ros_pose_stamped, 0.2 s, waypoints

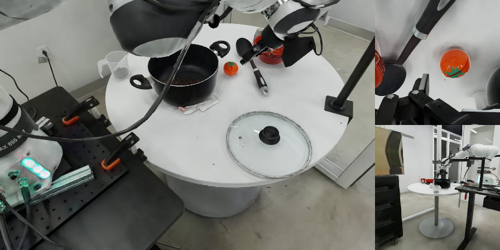R 708 -119 108, 4 53 -85, -100 8 0, 88. Camera 59 -467 582, 45 47 -76, 69 -72 -4
pose: {position: {x: 0.7078, y: -0.1185, z: 0.1077}, orientation: {x: -0.653, y: 0.705, z: 0.187, w: 0.202}}
gripper: {position: 0.0878}

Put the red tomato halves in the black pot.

pose: {position: {x: 0.7090, y: -0.1111, z: 0.0966}, orientation: {x: -0.648, y: 0.701, z: 0.203, w: 0.218}}
gripper: {position: 0.0759}
